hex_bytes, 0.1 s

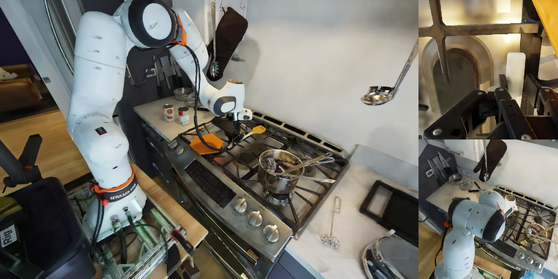R 122 572 751, 4 100 4, -61 -1 79, 28. Camera 630, -1 59 81, 100 1 0

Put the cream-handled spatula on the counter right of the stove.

7FC8037D8800800800FFF
